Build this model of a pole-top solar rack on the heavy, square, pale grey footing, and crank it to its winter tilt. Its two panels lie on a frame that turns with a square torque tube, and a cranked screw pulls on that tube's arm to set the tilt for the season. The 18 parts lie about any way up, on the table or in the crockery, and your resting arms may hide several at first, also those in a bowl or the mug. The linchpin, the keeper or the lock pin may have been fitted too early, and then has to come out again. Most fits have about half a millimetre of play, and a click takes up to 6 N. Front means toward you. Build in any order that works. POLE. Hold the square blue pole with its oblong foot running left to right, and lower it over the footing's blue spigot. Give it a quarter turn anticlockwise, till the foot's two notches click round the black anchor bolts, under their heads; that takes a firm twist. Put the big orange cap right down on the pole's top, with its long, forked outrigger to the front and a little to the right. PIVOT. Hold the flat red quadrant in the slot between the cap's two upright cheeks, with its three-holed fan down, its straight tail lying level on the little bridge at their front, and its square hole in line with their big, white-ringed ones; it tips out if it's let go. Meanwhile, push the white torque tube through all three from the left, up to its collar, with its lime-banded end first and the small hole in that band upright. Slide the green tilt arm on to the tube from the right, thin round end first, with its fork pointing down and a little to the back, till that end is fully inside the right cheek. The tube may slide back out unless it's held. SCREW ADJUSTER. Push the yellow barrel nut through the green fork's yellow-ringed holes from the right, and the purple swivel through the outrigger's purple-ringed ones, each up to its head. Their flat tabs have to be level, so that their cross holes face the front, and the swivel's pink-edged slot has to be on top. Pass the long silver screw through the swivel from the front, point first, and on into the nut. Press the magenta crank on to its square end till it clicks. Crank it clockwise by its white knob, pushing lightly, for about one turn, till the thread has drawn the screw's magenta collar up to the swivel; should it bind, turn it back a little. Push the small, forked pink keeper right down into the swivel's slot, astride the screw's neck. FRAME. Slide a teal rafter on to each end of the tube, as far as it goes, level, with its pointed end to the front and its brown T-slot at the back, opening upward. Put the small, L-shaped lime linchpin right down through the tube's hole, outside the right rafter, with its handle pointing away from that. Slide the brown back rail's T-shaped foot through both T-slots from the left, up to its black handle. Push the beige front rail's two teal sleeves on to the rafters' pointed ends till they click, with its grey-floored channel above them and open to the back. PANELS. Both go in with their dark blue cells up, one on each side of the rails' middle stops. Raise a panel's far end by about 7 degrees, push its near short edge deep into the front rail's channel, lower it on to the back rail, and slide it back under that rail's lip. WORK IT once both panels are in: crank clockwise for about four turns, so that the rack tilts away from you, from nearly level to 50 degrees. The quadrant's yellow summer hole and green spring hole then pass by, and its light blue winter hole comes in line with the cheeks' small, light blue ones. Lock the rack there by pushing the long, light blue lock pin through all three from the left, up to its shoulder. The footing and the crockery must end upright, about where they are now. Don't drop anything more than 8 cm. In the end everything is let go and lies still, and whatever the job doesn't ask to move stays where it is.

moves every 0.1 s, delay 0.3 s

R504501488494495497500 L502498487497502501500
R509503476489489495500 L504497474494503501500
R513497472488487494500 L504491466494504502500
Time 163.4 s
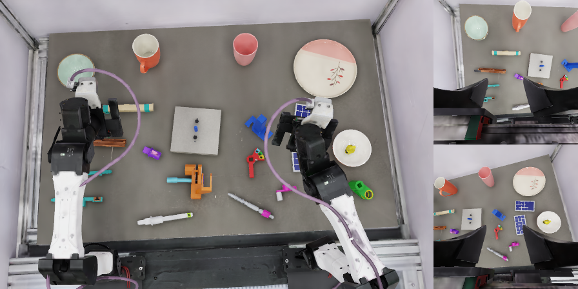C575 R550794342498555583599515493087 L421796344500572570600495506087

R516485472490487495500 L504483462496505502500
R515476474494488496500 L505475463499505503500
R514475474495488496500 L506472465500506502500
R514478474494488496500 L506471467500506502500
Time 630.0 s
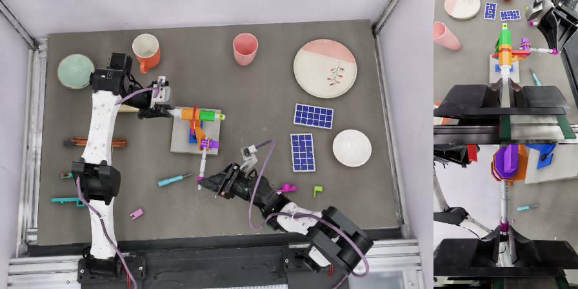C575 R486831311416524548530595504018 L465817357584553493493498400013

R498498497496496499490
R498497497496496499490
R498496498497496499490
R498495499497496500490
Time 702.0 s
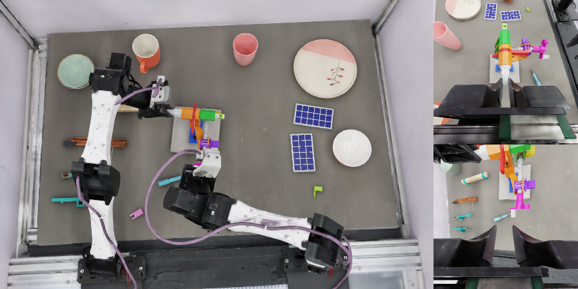C575 R480819311483563576596529496037 L465817357585553493493498400013

R506514508502502495500
R505512506502501496500
R504511505502501496500
R504510505502501496500
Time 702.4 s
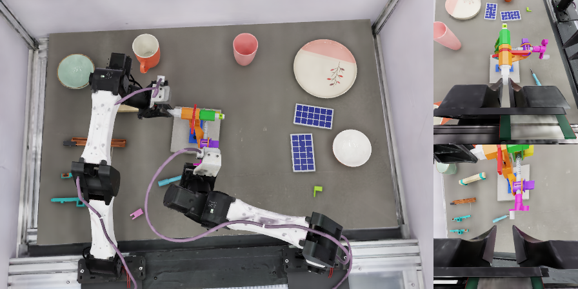C575 R481821313485563576596528495037 L465817357585553493493498400013

R504510505502502496500
R504509505502502497500
R504509504501502497500
R503506504
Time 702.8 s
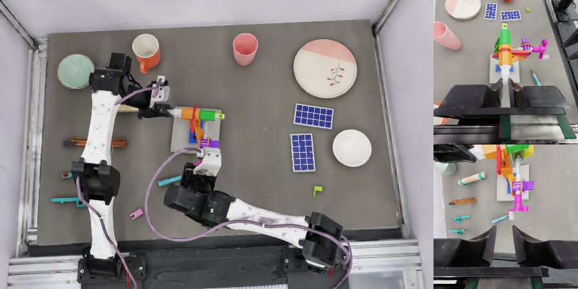C575 R481821313485563576596528495037 L465817357585553493493498400013

R501501503
hold
R500498500
hold
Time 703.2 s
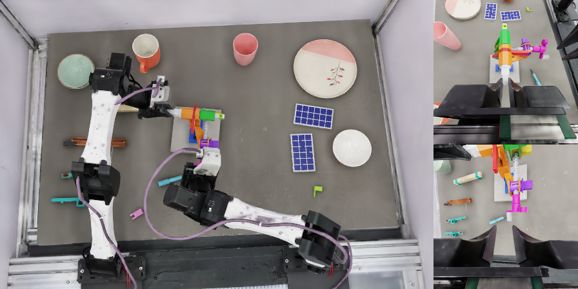C575 R482824314488563576597525494037 L465817357585553493493498400013

R499498499
hold
hold
R499498499
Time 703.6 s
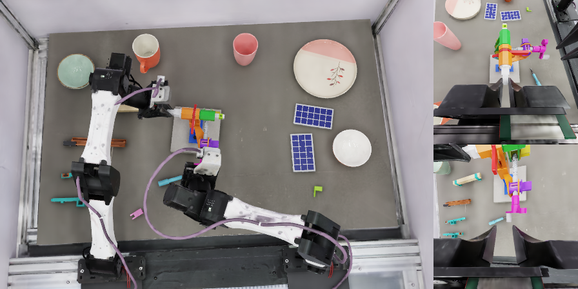C575 R482824315489563577597525494037 L465817357585553493493498400013

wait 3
R499501501502500501500
R498503503503500502500
R499506504503500502500
R501510504503500502500
R502510504
R501509505503499501500
R500506508
R500505510
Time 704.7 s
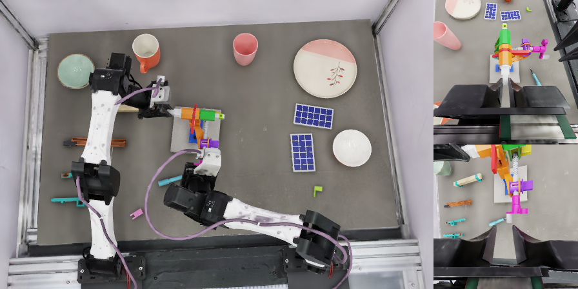C575 R482826315488562578596526494037 L465817357585553493493498400013

R500505510
R501507509
R502509507500499499500
R503511507
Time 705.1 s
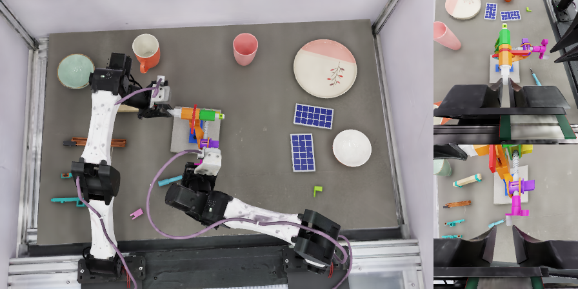C575 R481828317487560579596527495037 L465817357585553493493498400013

R502511506
R501511503499499498500
R500510500498498498500
R500509499498498498500
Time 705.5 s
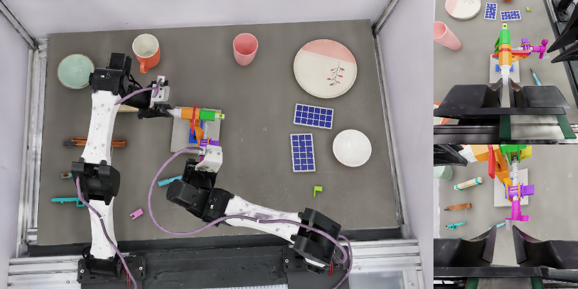C575 R482828320487559580596528494037 L465817357585553493493498400013

R500508499498498498500
R500508499
R500508498
R500506498
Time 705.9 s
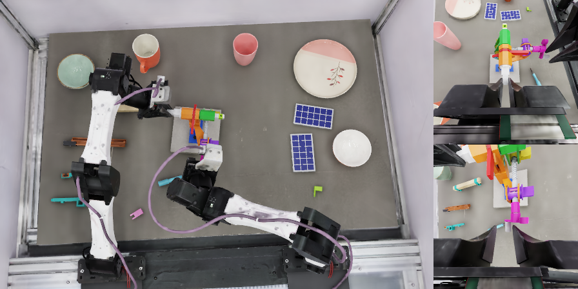C575 R482829320488559580596528494037 L465817357585553493493498400013

R500504498
hold
hold
hold
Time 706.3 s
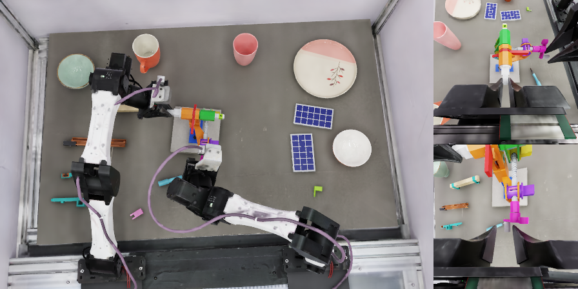C575 R482831320488560579596526495037 L465817357585553493493498400013

R500500500500500500462
R500500500501500500462
R500500500501501500476
R500499500501501500487
